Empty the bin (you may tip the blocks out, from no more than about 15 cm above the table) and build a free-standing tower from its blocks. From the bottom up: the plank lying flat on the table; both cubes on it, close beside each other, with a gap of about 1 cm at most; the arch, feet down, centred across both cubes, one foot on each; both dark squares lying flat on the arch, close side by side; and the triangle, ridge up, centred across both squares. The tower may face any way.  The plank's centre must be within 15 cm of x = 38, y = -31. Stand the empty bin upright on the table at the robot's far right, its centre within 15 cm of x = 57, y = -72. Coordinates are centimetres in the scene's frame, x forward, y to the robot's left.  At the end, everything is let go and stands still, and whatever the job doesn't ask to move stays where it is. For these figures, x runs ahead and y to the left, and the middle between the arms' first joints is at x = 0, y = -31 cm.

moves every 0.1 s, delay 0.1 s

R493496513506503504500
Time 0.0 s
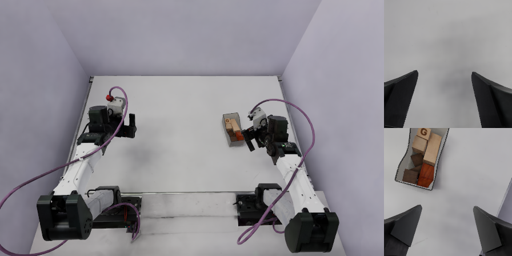C559 R579701363489567574586470541090 L434697372518561577598496480091

R487492527511507508500
R487492528512507508500
R480493533514509512500
R477493536515512516500
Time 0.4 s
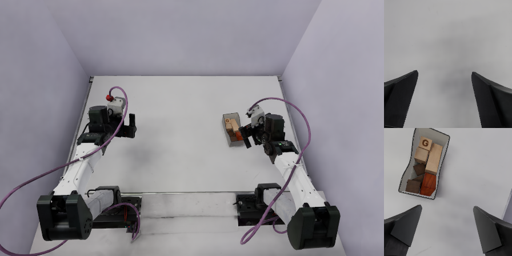C559 R575702367488563576589473537090 L434697372518561577598496480091

R471498536514513519500
R471503532512512520500
R479502525510511517500
R484501520510510515500
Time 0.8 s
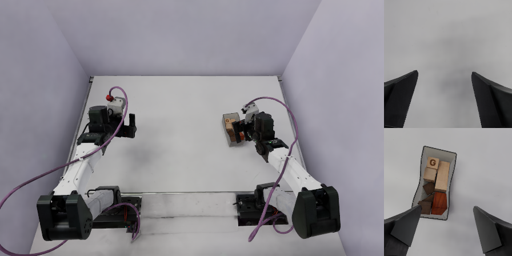C559 R567706374485557581594484529090 L434697372518561577598496480091

R487500518509509513500
R488503515508508512500
R490503513506507510500
R491501511506506509500
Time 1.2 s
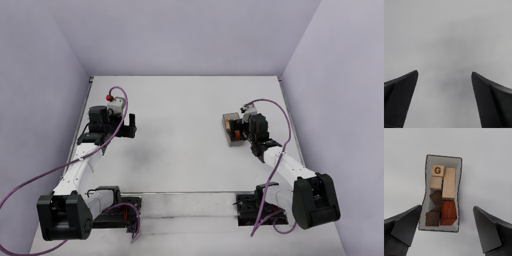C559 R563709378485554583597493522090 L434697372518561577598495480091

R493498510506505507500
R494499507505504506500
R496501505503503504500
R496502503502502503500
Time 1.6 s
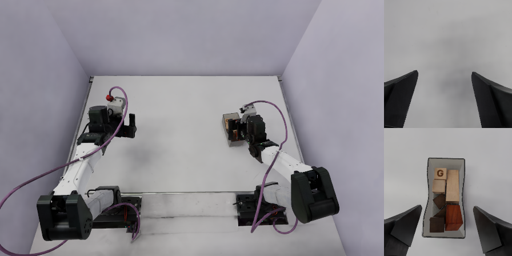C559 R561711379485552584598498519090 L434697372518561577598495480091

R497502502501502502500
R497501501502502502500
R498499502502502502500
R499498502502502501500
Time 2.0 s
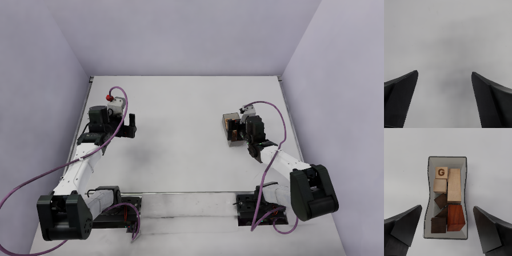C559 R561713379485553584598500518090 L434697372518561577598495480091

R499497503503501501500
R499497503503501501500
R499497503503501501500
R499498502
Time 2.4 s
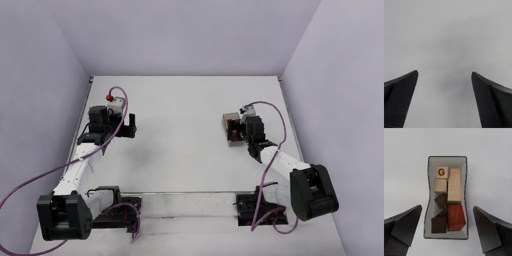C559 R561713379485552584598500517090 L434697372518561577598495480091

R499498502
hold
hold
hold
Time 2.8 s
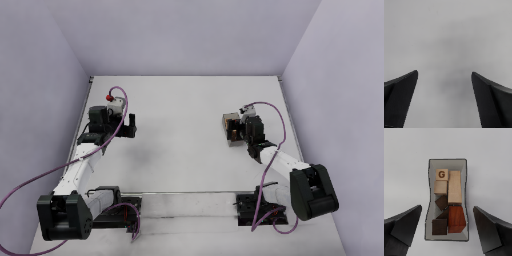C559 R560712379485550585599501517090 L434697372518561577598495480091

hold
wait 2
R499510500
R499519500
R499526500
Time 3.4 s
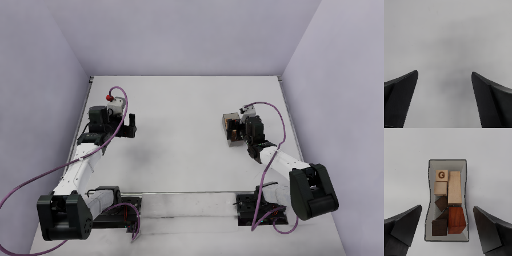C559 R560713380485550585599501517090 L434697372518561577598495480091

R499524501
R499514505
R498506507505500501500
R498502508505500501500
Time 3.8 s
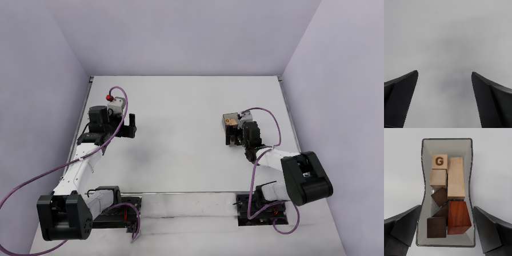C559 R561724378486554583599500517090 L434697372518561577598495480091

R499502506504500501500
R499502505503500501500
R499504504
R499505503
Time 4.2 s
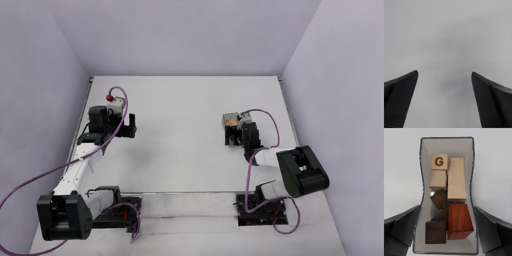C559 R560726379486552584599500517090 L434697372518561577598495480091

R500504503
R500501502
R500498503
R499497503
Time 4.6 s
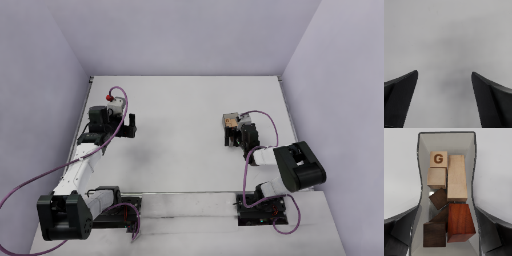C559 R560728379486552584599500517090 L434697372518561577598495480091

R500498502
hold
hold
R500499500501500500460
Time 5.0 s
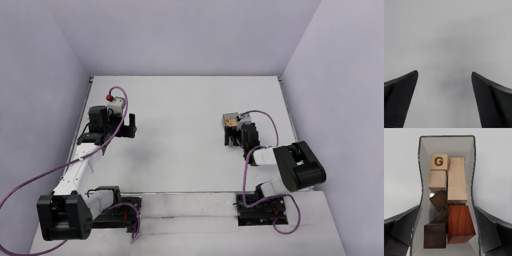C559 R560727380485551585599500517090 L434697372518561577598495480091

R500500500500500500460
R500500500500500500460
R500500500500500500460
R500500500500500500460
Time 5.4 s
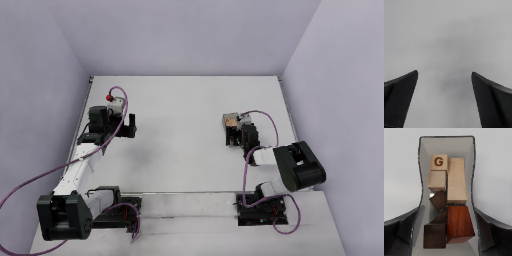C559 R560727380485551585599500517079 L434697372518561577598495480091

R503500490492499497490
R506499479484498494490
R509489476479495489490
R511481476476493486490
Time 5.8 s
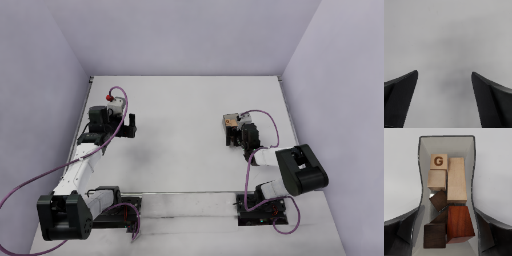C559 R561726378486555582599500517079 L434697372518561577598495480091

R511474484478490482490
R509469491481488480490
R509467495483487479490
R510465498485487477490
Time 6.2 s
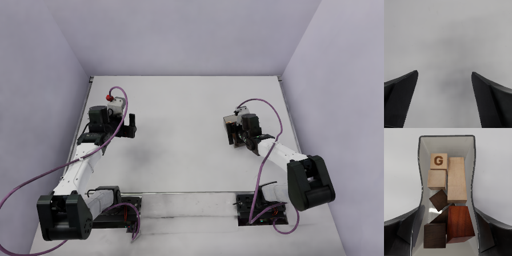C559 R562719375490572569596490525079 L434697372518561577598495480091

R510468500485487476490
R509472500484486474490
R508474499485486473490
R508474500486486473490
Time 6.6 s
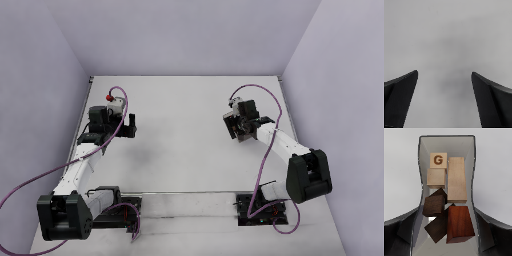C559 R563710377497581558589476538079 L434697372518561577598495480091

R507473501487487472490
R507473502487487472490
R506474503488487471490
R506475502489487471490
